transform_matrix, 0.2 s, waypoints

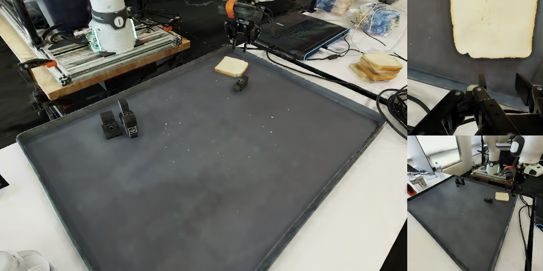R 341 323 38, -2 -2 -100, -93 -36 2, 42. Camera 893 -380 466, -50 48 -72, 67 74 3
matrix: 0.355 -0.935 -0.019 0.341 -0.935 -0.355 -0.016 0.323 0.008 0.024 -1.000 0.038; gripper: 0.042

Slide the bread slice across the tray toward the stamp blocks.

matrix: 0.360 -0.933 -0.004 0.341 -0.933 -0.360 -0.003 0.323 0.002 0.005 -1.000 0.019; gripper: 0.041
